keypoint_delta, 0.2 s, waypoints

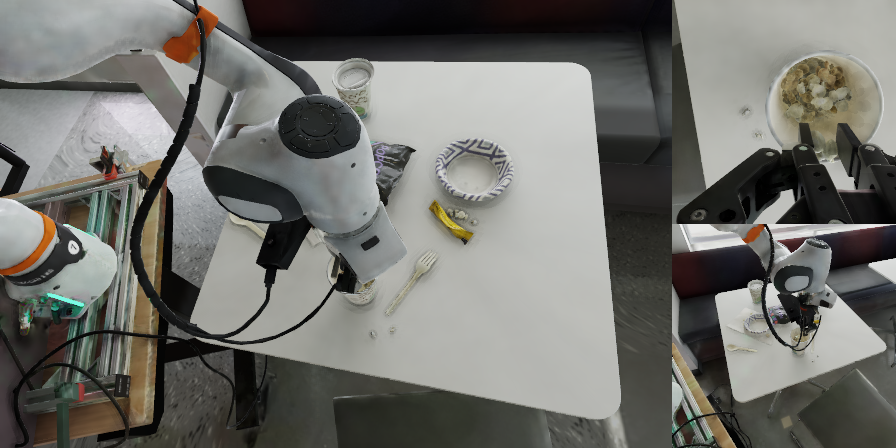R -63 600 229, -1 100 -1, 24 1 97, 24. Camera 733, -15 88 46, 99 17 0

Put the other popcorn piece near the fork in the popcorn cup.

R491515501501500509500499500
